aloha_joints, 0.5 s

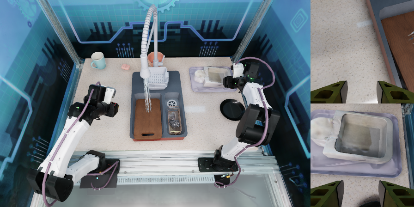R joints -20 93 70 -25 -14 -17, 428 -415 161, 68 1 -74, 5 -100 2, 40. L joints -16 57 58 -56 0 -2, 248 231 206, 54 -15 -83, -26 -97 0, 34. Camera -166 13 940, 50 0 -86, -1 -100 -1
[-0.288, 1.002, 1.009, -0.977, -0.006, -0.035, 0.36, -0.341, 1.631, 1.220, -0.445, -0.241, -0.301, 0.43]

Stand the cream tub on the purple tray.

[-0.288, 1.002, 1.009, -0.977, -0.006, -0.035, 0.37, -0.351, 1.571, 1.205, -0.453, -0.244, -0.243, 0.42]
